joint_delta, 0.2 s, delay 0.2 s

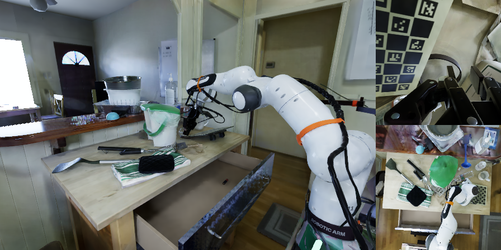R joints -12 50 -15 -56 37 101 -38, 755 -161 56, 11 41 -91, -16 91 39, 28. Camera -3 635 403, 66 -71 -26, -73 -68 0

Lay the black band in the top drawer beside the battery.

R497509511493522527495500
